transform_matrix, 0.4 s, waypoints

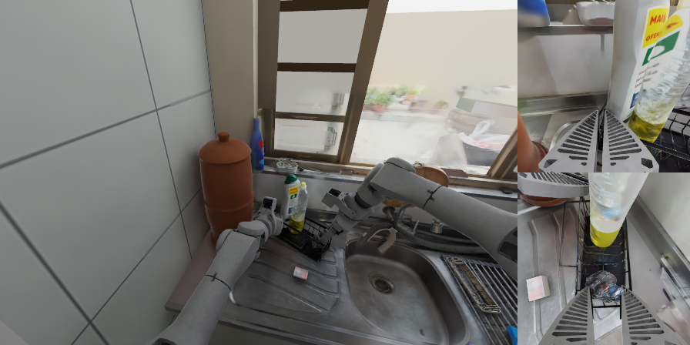R 628 -232 93, 28 25 -93, 76 -64 6, 48. L 723 -54 115, 82 -30 -48, -35 -94 0, 7. Base. Camera 56 25 700, 87 -1 -50, 0 -100 0
right matrix: 0.579 0.764 0.283 0.628 0.727 -0.642 0.245 -0.232 0.369 0.064 -0.927 0.093; gripper: 0.048
left matrix: 0.452 -0.345 0.822 0.723 -0.164 -0.939 -0.304 -0.054 0.877 0.003 -0.481 0.115; gripper: 0.007
base: 0.000 0.000 0.000

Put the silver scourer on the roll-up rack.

right matrix: 0.578 0.762 0.290 0.629 0.723 -0.644 0.250 -0.232 0.377 0.066 -0.924 0.095; gripper: 0.035
left matrix: 0.465 -0.343 0.816 0.721 -0.175 -0.939 -0.296 -0.053 0.868 -0.005 -0.497 0.109; gripper: 0.006
